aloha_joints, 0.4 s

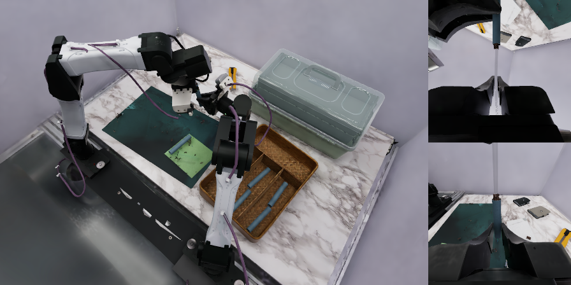R joints 27 136 76 75 -65 12, 400 70 139, -4 99 12, 100 4 2, 17. L joints -46 110 111 -74 -37 101, 384 99 271, 60 25 -76, -57 80 -19, 6. Camera -58 -349 831, 41 32 -85, 62 -79 0
[-0.808, 1.914, 1.937, -1.285, -0.642, 1.755, 0.07, 0.468, 2.368, 1.328, 1.301, -1.140, 0.213, 0.20]

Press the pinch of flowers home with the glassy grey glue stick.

[-0.810, 1.911, 1.894, -1.241, -0.644, 1.750, 0.00, 0.468, 2.368, 1.328, 1.301, -1.140, 0.213, 0.11]
